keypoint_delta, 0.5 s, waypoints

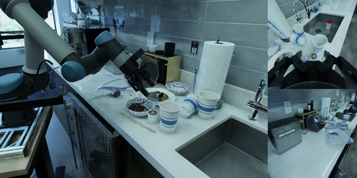R 72 304 686, 68 71 -19, -33 7 -94, 85. Camera 460, 0 40 92, 100 -1 0

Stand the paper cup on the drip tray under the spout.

R498577464533457480535443478
